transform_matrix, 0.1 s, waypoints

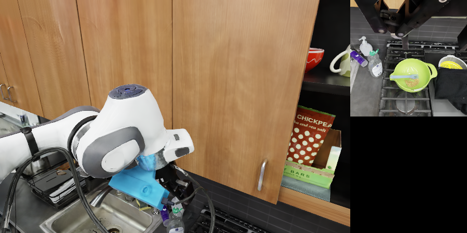R 350 -178 598, 33 -6 -94, 1 -100 7, 72. Camera -44 -469 1034, 75 55 -37, 59 -81 0
matrix: 0.944 0.015 0.329 0.350 0.038 -0.997 -0.063 -0.178 0.327 0.072 -0.942 0.598; gripper: 0.072

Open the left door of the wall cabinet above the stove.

matrix: 0.902 -0.025 0.430 0.386 0.012 -0.996 -0.083 -0.221 0.431 0.080 -0.899 0.620; gripper: 0.068
